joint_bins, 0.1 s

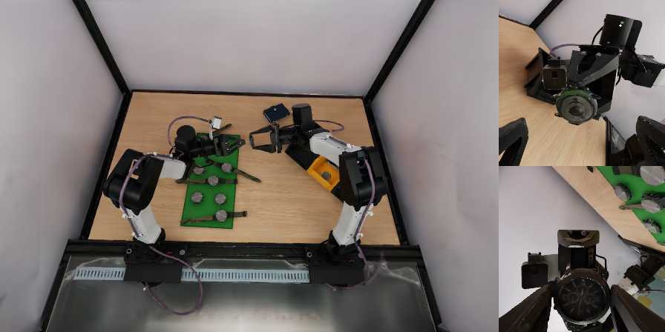R joints 19 106 68 -2 -67 99, 353 -20 188, -2 97 -25, -72 -19 -67, 47. L joints -19 100 40 58 54 -49, 339 34 198, 27 -96 -3, -61 -19 77, 88. Camera -203 19 972, 50 -2 -87, 1 -100 3

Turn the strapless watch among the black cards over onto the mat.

128 128 128 130 128 130 100 128 128 128 128 129 128 240
